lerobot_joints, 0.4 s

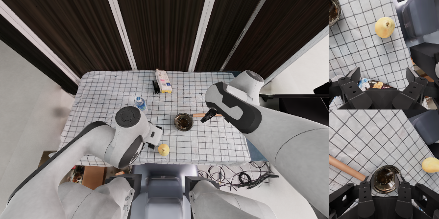R joints -5 -11 0 -146 17 124 75, 396 -239 191, -14 26 -95, -67 68 29, 40. L joints -19 -38 -14 -166 -12 128 41, 267 84 210, 0 -1 -100, -95 32 0, 85. Camera 144 -22 865, 40 2 -91, 3 -100 -1
{"right_j1.pos": -5.5, "right_j2.pos": -11.5, "right_j3.pos": 0.3, "right_j4.pos": -146.0, "right_j5.pos": 17.4, "right_j6.pos": 123.6, "right_j7.pos": 74.6, "right_grip.pos": 47, "left_j1.pos": -18.6, "left_j2.pos": -38.1, "left_j3.pos": -14.5, "left_j4.pos": -165.8, "left_j5.pos": -11.7, "left_j6.pos": 128.2, "left_j7.pos": 40.7, "left_grip.pos": 100}

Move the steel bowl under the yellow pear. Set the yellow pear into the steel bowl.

{"right_j1.pos": -6.2, "right_j2.pos": 4.1, "right_j3.pos": -0.8, "right_j4.pos": -141.1, "right_j5.pos": 32.9, "right_j6.pos": 129.3, "right_j7.pos": 85.1, "right_grip.pos": 47, "left_j1.pos": -26.1, "left_j2.pos": -25.0, "left_j3.pos": -23.5, "left_j4.pos": -164.2, "left_j5.pos": -15.5, "left_j6.pos": 140.0, "left_j7.pos": 36.7, "left_grip.pos": 100}
